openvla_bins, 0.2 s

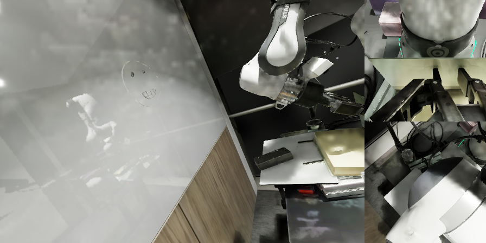R 511 -33 414, 88 37 -30, -44 40 -80, 30. Camera 444, -44 -88 -18

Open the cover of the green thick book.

128 128 129 128 128 128 86
